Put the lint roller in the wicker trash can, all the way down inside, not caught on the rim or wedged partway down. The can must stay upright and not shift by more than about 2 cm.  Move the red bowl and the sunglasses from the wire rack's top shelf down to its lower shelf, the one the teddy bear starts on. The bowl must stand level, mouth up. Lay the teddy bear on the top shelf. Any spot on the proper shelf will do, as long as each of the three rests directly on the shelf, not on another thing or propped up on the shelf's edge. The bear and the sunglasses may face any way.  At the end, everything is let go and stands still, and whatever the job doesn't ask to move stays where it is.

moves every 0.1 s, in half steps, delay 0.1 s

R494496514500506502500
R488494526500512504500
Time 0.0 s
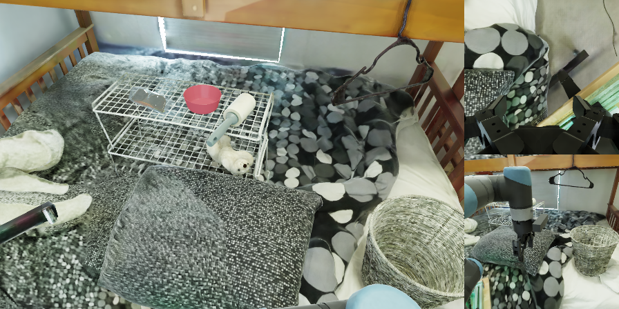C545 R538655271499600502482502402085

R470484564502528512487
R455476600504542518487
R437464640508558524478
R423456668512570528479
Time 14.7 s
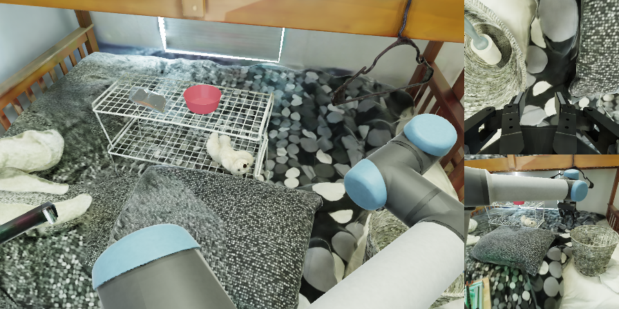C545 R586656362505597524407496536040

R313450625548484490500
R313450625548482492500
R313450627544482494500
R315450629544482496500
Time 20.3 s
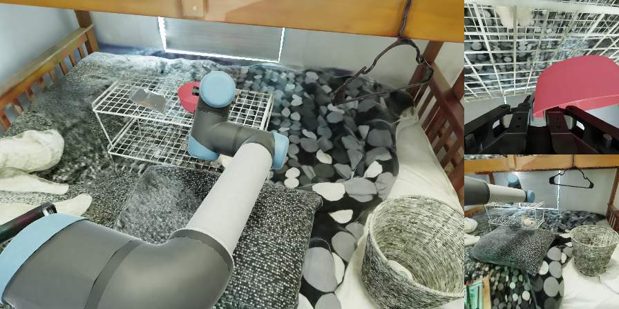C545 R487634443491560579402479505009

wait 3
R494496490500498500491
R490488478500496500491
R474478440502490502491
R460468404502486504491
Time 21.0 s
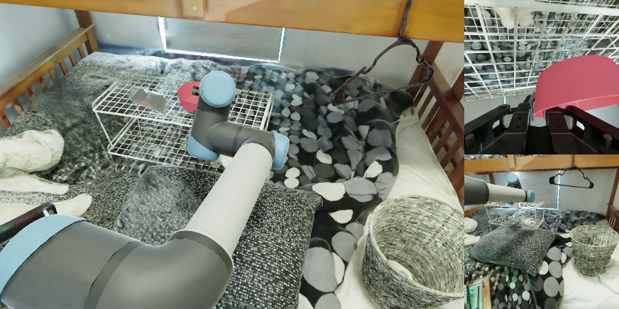C545 R487634442490560579402479504009

R439480364502482504491
R423492336504478504491
R411532330504482504491
R405566332504484504491
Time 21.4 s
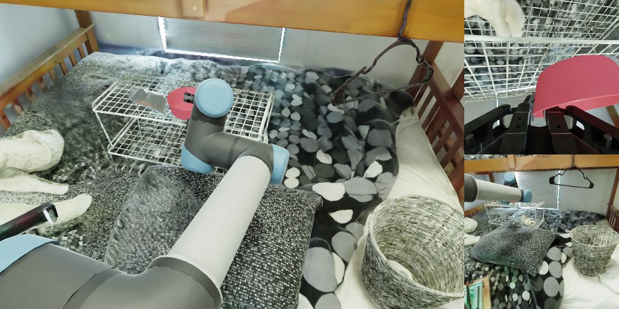C545 R480631428484560579403477497009

R407610364504496504491
R411642396504506502491
R422662452506522502491
R434672500506534500491
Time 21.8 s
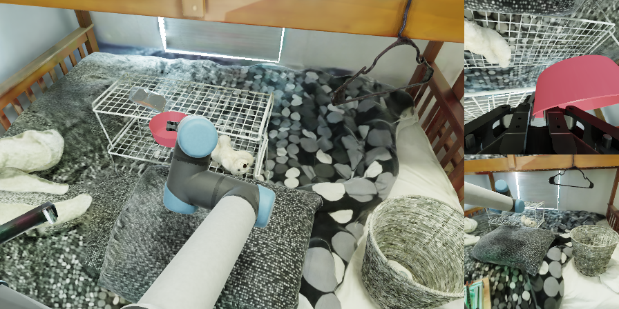C545 R470642411481558579403476494009

R450668560504548500491
R463662606504558500491
R477650644500558498491
R485640668498556498491
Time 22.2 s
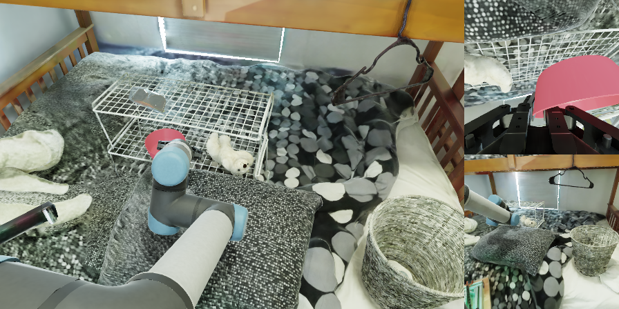C545 R464662416495557582403476510009

R493626672494546496491
R497616670492536496491
R499600642492526496491
R499586618492518496491
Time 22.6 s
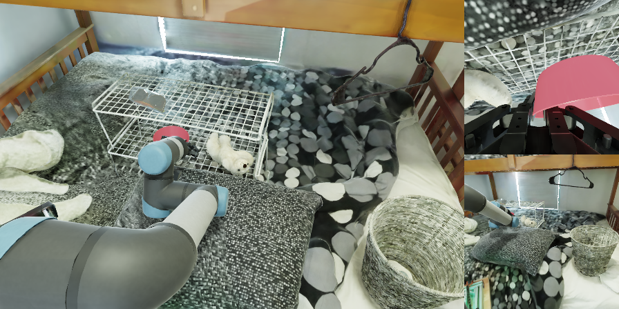C545 R463676436512558580407478530009

R498570584494512498491
R498558558496508498491
R496542536
R496530520
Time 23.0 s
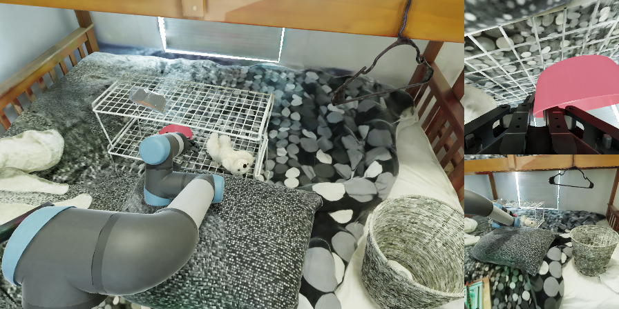C545 R464684447518560578409480536009

R496520512498500500531
R496514506498500500531
R496512504498500500531
R496510502498500500531
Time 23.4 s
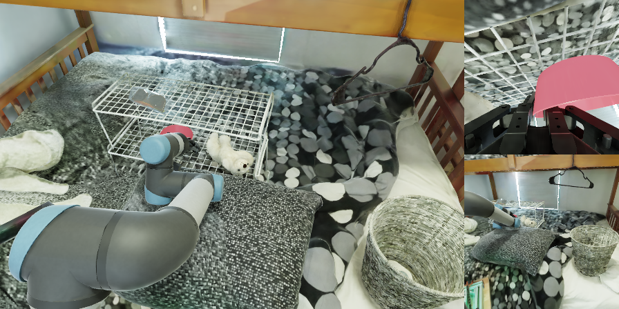C545 R464686449519560578409480537014

R496508502500500500520
R496506502500500500506
R498504500
hold
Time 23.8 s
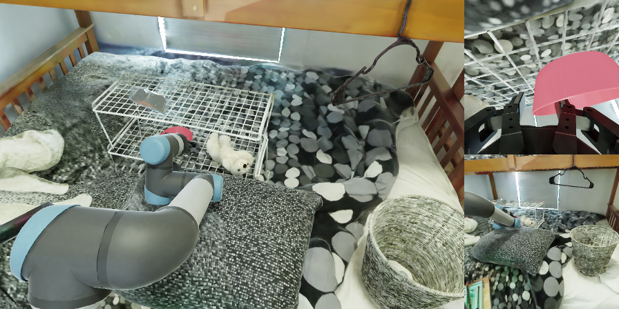C545 R463688449519561577409481537040

hold
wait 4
R498492488
R496484478
R490472456
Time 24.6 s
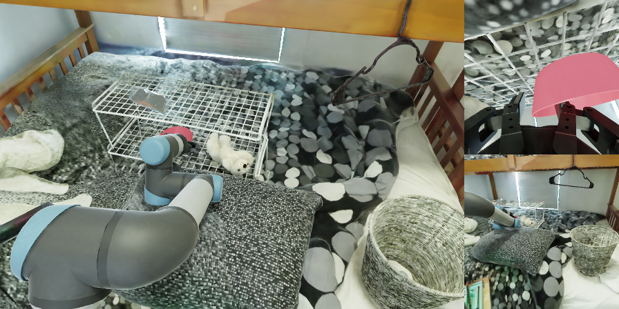C545 R463688449519560577409480537040

R484460436
R486452428502498498505
R490446426502498496505
R504422428504494484521
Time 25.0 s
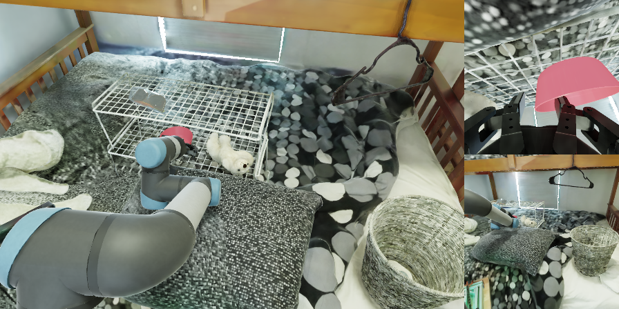C545 R462685443519561577409481537040

R518400432506490474521
R530398438504486464525
R540402444504484458524
R550432452496482448512
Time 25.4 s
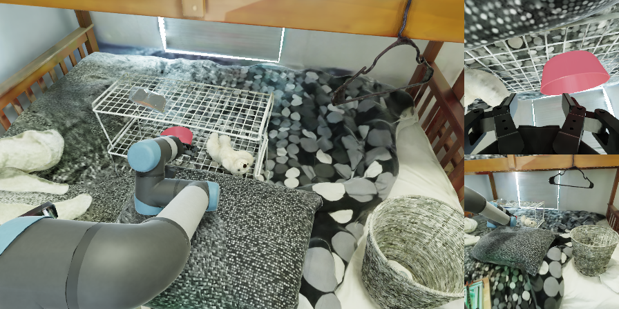C545 R463676435521558579407488533060

R558458458492482440509
R566486466484484434500
R570506472480488428500
R562512480482492438500
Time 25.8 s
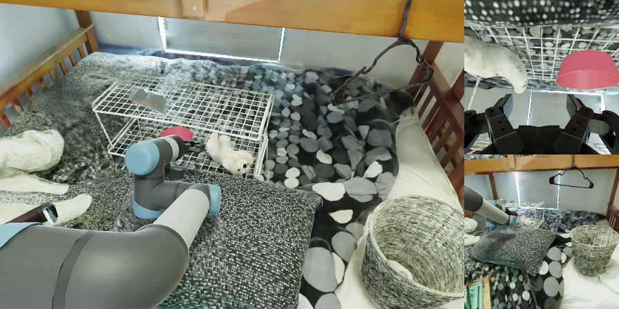C545 R469670430528554579404511526070

R552514484484494450500
R534514490488496466500
R520510494492498480500
R512508496494498488500
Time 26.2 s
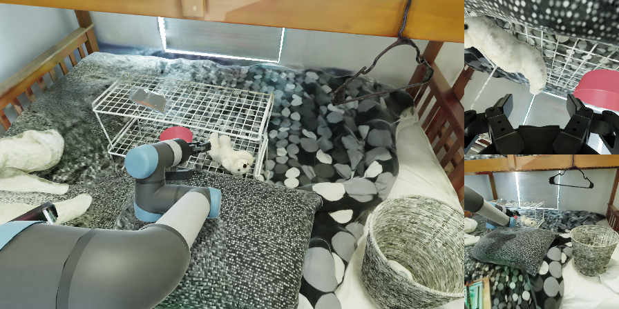C545 R475671428538552576409534522070

R506506498498500494500
R504504500
R502504500
hold
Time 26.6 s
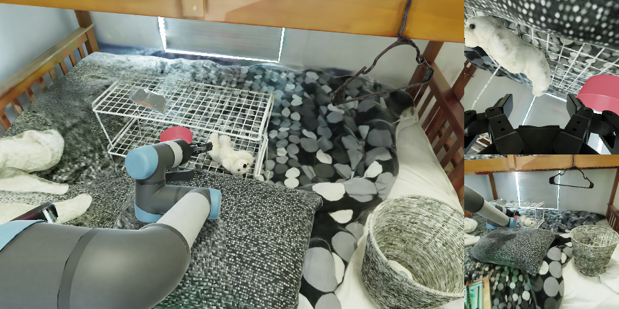C545 R476672427540552576410537522070

hold
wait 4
R504506510
R508512520500502500500
R520530548500504500500
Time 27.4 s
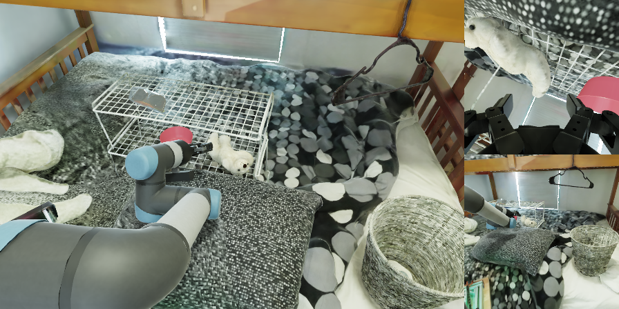C545 R476673427540552576410538522070

R532544574500506500500
R542552586
R548556590
R544548578
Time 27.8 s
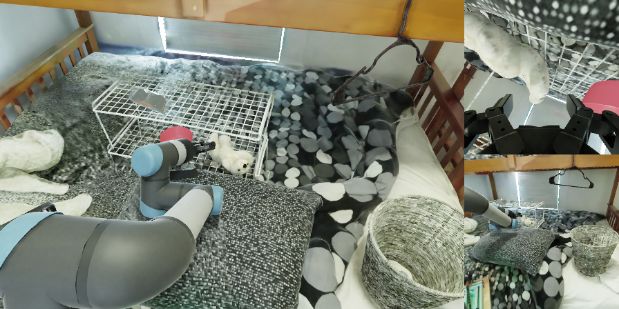C545 R479678434541552575410538523070

R538540564
R528526544500502500460
R520516526500502500460
R514508516500500500460
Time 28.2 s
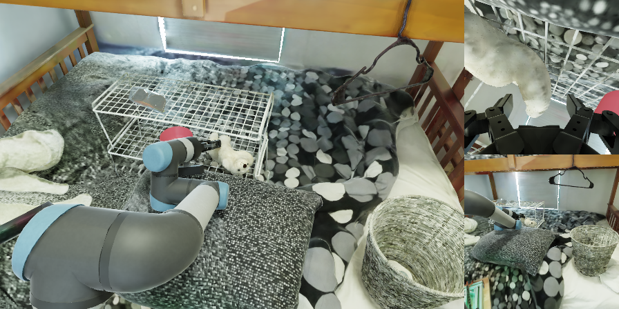C545 R483683442542552575411538524070

R510504508
R508500504500500500460
R506500504500500500460
R500494502500496500469
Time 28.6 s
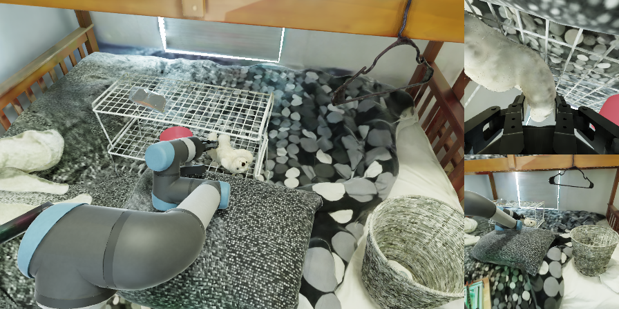C545 R484684443542552575411538524032

R492490502500490498468
R482486500500480496468
R472480498500474496490
R460472494502462494490
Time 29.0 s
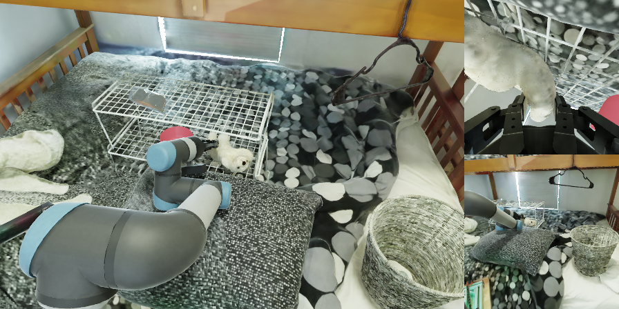C545 R483684444539552576410539520032

R452464490502454492490
R452464488502456490490
R456466486502458490490
R470472488502470494490
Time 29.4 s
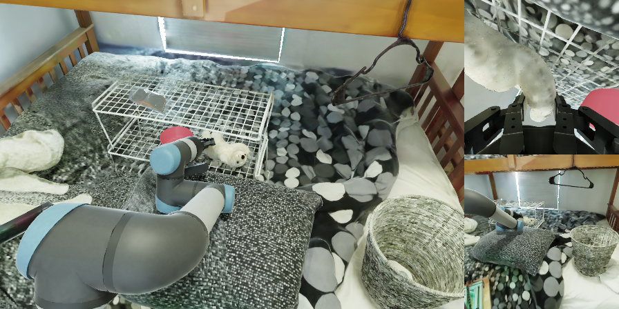C545 R478682443527551581409541505032

R480478490502482496490
R488482494502490498490
R494484494
R496486496
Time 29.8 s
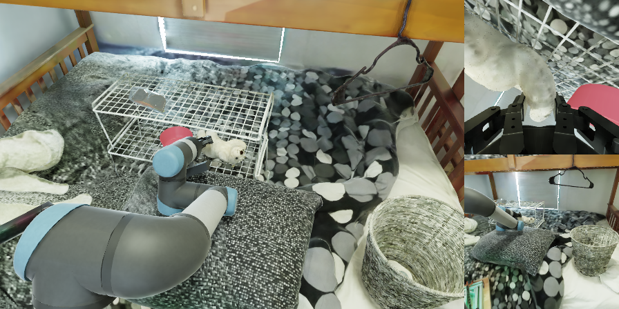C545 R475680443520551584410543496032

R498486496
R498488496
R500492498
R500496498
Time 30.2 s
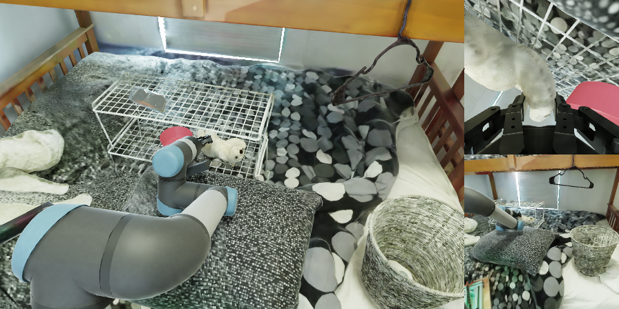C545 R475679442520550584410543495032

hold
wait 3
R494500498500494498490
R488496494500486496490
R480494480500474494490
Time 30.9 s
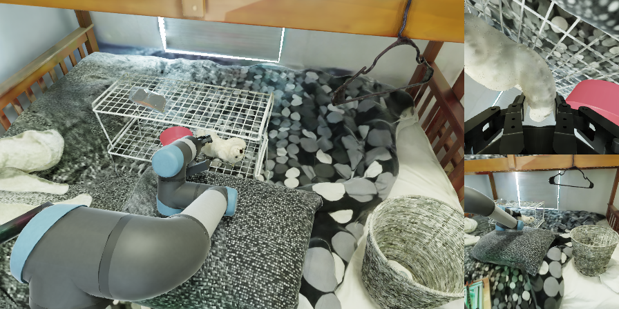C545 R475678442519550584410543495032

R474490466500464492490
R476488438500464490490
R480486414500466488490
R481460382498480490490
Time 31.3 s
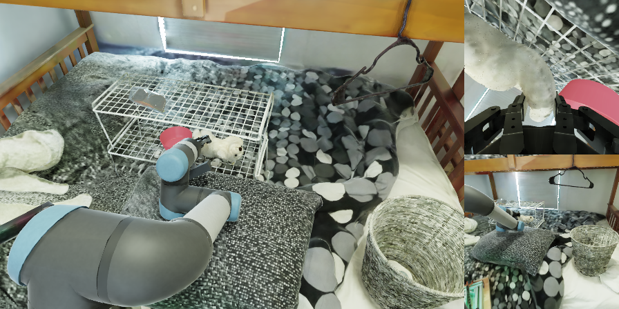C545 R472677438510550586413546484032

R481436358498494490490
R479404342496512494490
R475382332496526496490
R473364334496538500490
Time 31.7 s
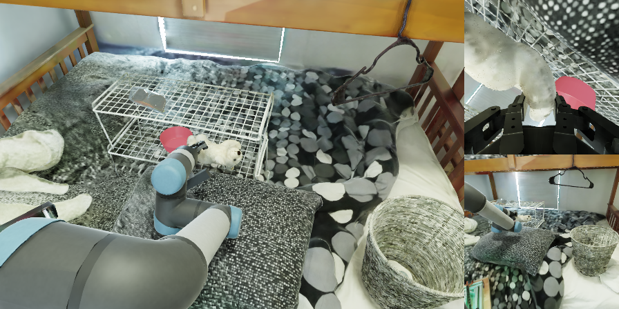C545 R470670423509550586415549480032

R471352336496548502490
R475342366496554504490
R481334394498556506490
R492338448500552508490
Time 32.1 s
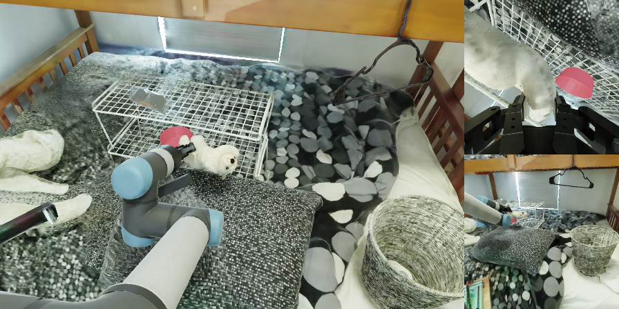C545 R467653404524551582413549495032

R502346492502548508490
R514366556504542508490
R525384606504536508490
R533418652506530508490
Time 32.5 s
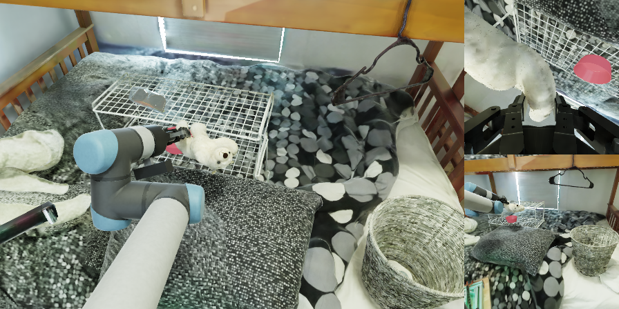C545 R468635402539552576412546514032

R539450684506526508490
R543482704506520510490
R545506716504516510490
R545524710504512508490
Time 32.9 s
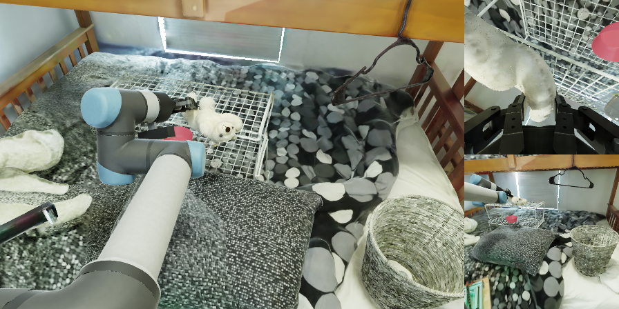C545 R472626422545552573413542525032

R545536700504510508490
R539542666502508506490
R533544636502506506490
R524544598
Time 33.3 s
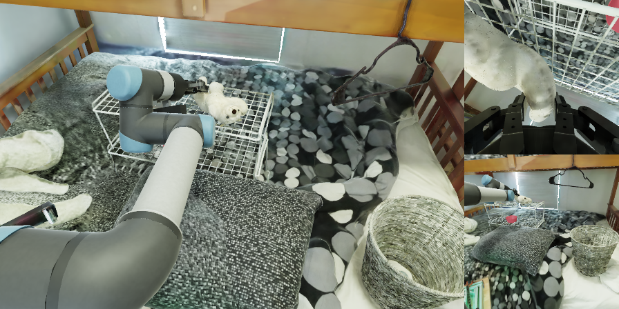C545 R477629445547552572413539529032

R518542568
R510534542
R506528526
R504520516498500500539
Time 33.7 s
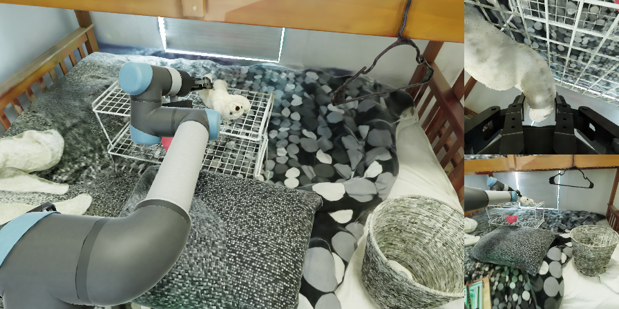C545 R480632454547552571413538531032

R502514510498500500539
R502512506498500500539
R500510506500500500539
R500510504500500500530
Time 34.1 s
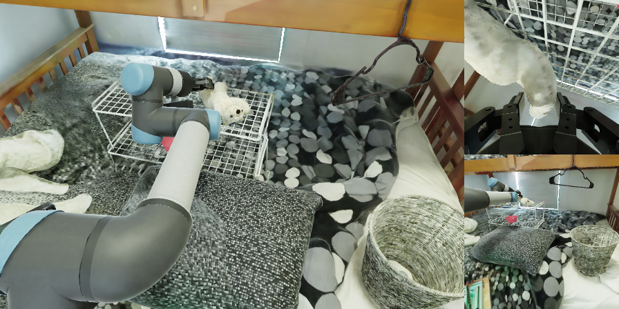C545 R480633455547552571413538531047

R500508502500500500516
R500504502
hold
hold
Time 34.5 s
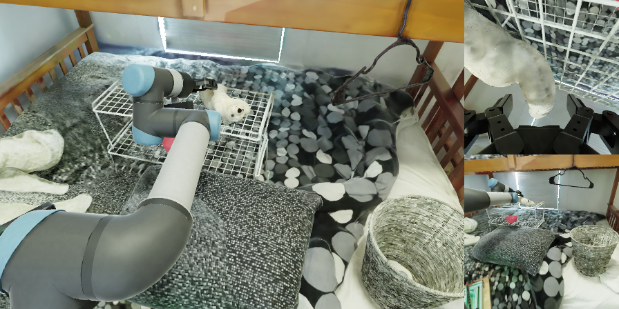C545 R480635456547552571413538531071

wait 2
R494490490
R488484480
R472468458
R458452438
R452450436500490502500
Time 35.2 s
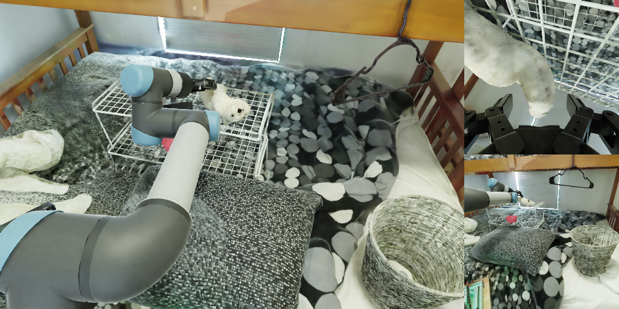C545 R479634454547552571413538531070

R450454438500480504500
R448464448498456508500
R446472456496438510500
R444480462494418512500
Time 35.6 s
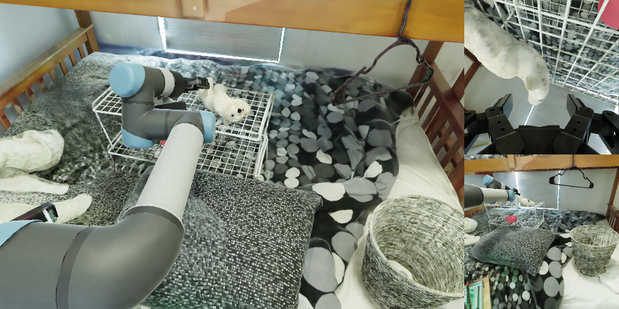C545 R474629448541553574410536523070

R444484466492406514500
R444488468490398514500
R446490470490394514500
R446494470488392512500
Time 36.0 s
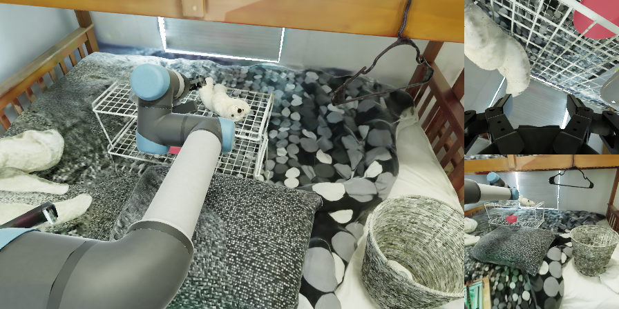C545 R467628445509558581406531488070

R448494470486392512500
R450494470486392510500
R452492472484392508500
R456494474486398506500
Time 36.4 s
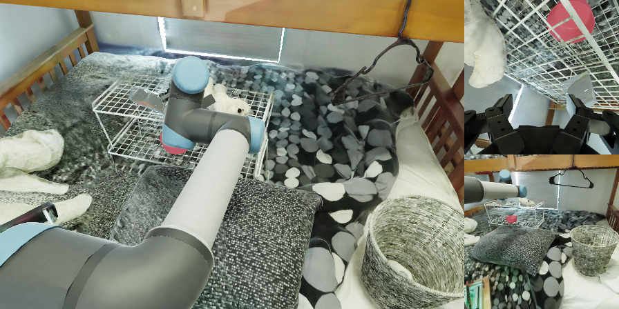C545 R461629442471563572420525446070

R460496478486404506500
R468496482488422504500
R476498486490440504500
R484498490494462504500
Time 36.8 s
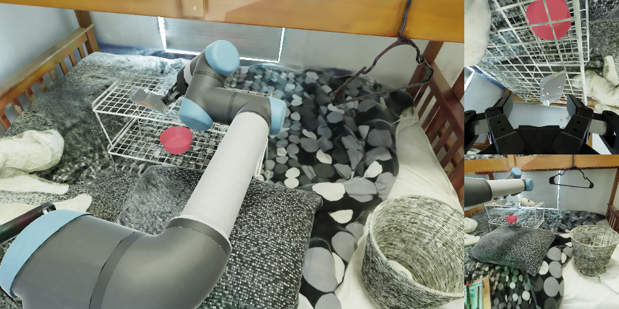C545 R456629439444566551448520417070

R490498492496478502500
R494500494498488502500
R496500496500494500500
hold
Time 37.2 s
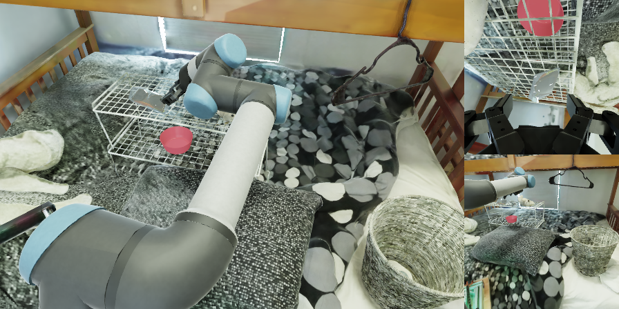C545 R455628438438566542458518411070

hold
hold
hold
hold
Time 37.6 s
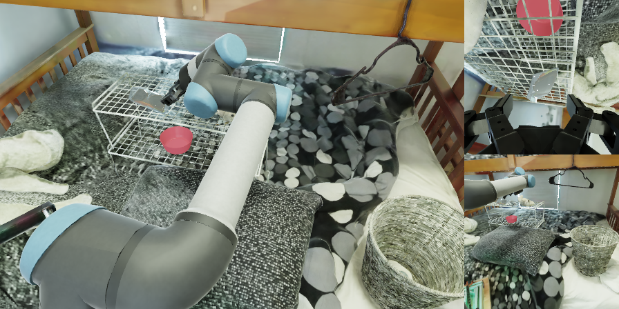C545 R454628438437566541459518410070

R494508506494502504500
R488514510488504506500
R464538524476508512500
R442560536466512516500
R428572542470510514500
R420580544478508510500
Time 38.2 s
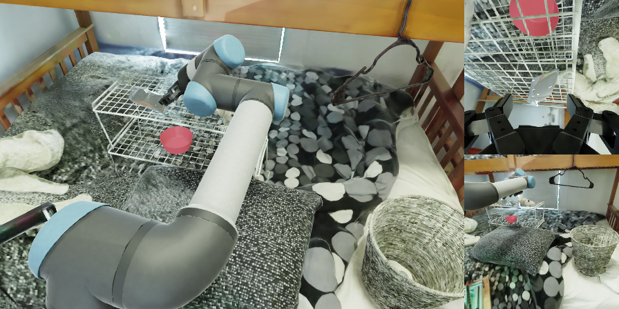C545 R452632440436567538456509411070

R428570536486504506500
R440558530492502504500
R458540520496502502460
R472524512498500500460
